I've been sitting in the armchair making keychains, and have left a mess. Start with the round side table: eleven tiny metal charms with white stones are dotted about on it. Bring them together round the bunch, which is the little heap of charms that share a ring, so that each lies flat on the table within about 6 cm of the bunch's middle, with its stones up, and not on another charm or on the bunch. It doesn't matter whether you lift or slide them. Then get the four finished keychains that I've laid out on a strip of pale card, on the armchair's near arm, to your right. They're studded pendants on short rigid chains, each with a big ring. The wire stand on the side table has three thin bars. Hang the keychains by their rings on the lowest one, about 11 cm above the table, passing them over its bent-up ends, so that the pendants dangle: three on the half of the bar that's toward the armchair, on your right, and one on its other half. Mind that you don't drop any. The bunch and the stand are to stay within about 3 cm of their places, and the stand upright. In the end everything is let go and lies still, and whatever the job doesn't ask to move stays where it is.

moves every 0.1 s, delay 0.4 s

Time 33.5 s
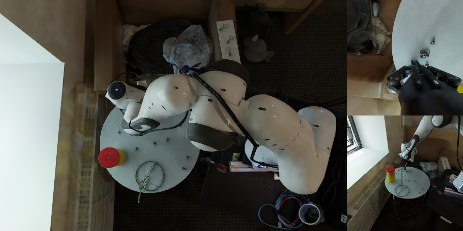C581 R448774300500600500524500403011e525626274

hold
hold
hold
R500500500500500499514
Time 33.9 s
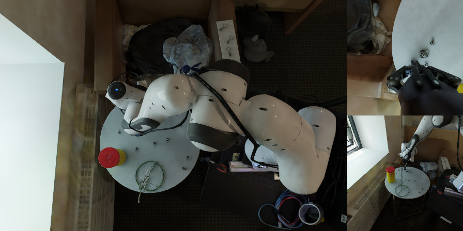C581 R449774300500600500523500403011e525625274

R500500500500500500513
R499491499500498500513
R497482498500495500500
R493479490500487500500
R490478481500480500500
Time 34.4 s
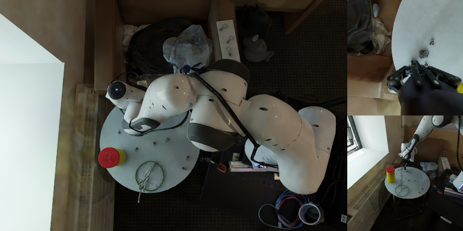C581 R449774300501600500523500403020e526625274

R487485473499474500513
R485493469499471500513
R484499468499470500531
R482503469500469500519
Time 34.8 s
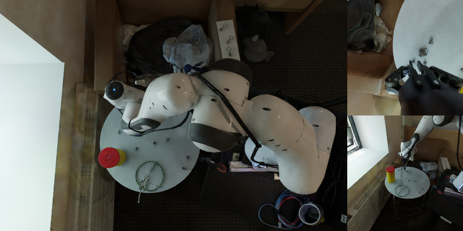C581 R447769298501600501531500405024e526623274

R480504470500469500518
R477504471500469500500
R474505470500470500500
R473508470500470500500
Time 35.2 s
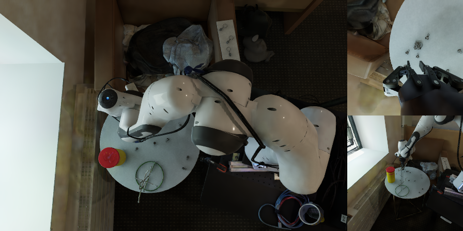C581 R443766288501600500556500417052e527621272

R473511471500471500500
R474514473500473500500
R477516478500477500500
R480520484500480500500
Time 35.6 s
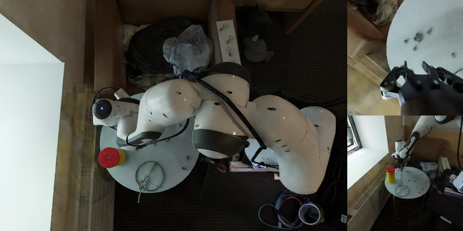C581 R439764279501600500577500436056e526621271

R483523489499482500500
R485524492499485500500
R487522495499488500500
R488522496499492500500
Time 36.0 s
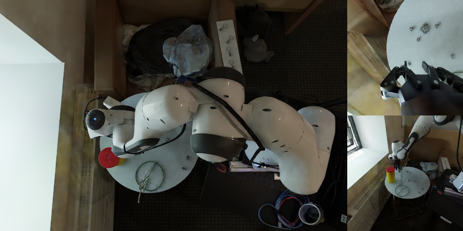C581 R435764272501600501589500455056e524624269

R490521497499494501500
R490520497499496501500
R490520497499496501500
R489520497499497501500
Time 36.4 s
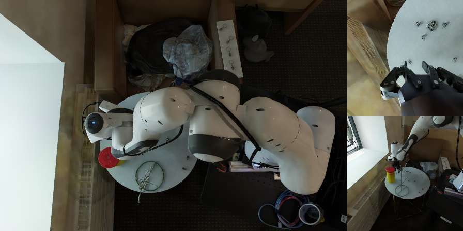C581 R434768270501600501594499465056e523626269

R489518498499497501500
R489517498499497501500
R490515498500497501500
R490513497500497501500
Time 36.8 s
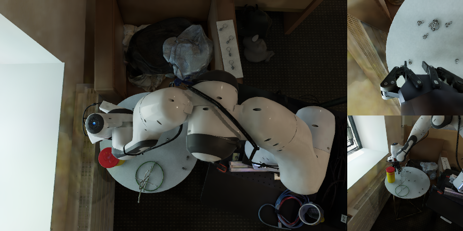C581 R434770270502600501594499466056e522628269

R490513497500497501500
R490513497500497501500
R491512498500497501500
R493510499
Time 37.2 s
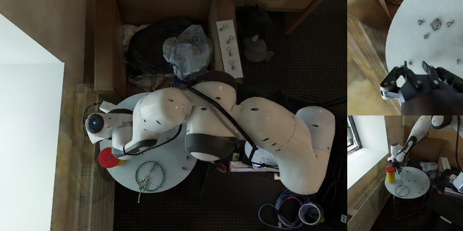C581 R434771270502600501594499466056e522630269

R495505501
R497501502
R499498502
R501496500
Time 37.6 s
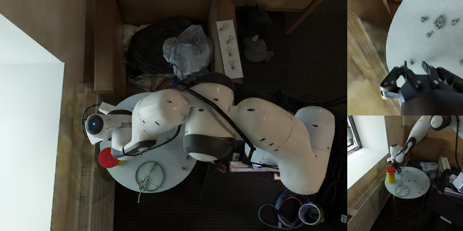C581 R432774269501600500595499468056e521632269

R502497499
R503497499
R503497499
R503497499
